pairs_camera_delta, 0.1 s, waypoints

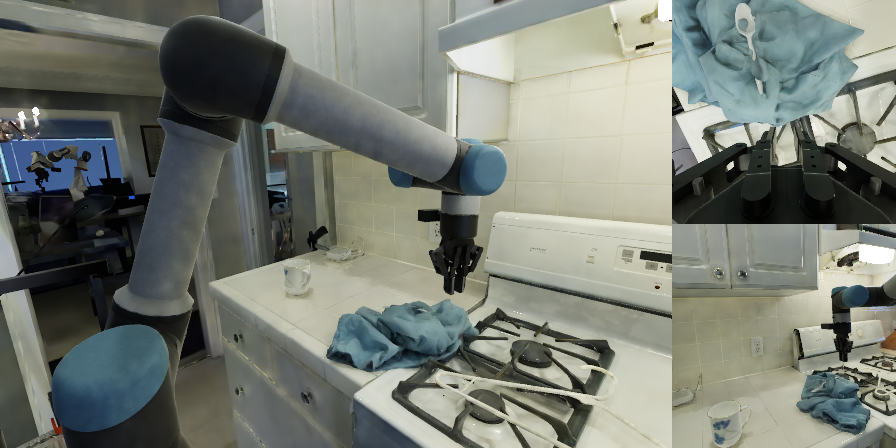R 256 130 710, -1 99 16, 91 -6 41, 21. Camera 443, -6 -98 -21

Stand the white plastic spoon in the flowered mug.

position x=-50 y=-5 z=+22 rotation rx=+2.5 ry=-14.9 rz=-4.1
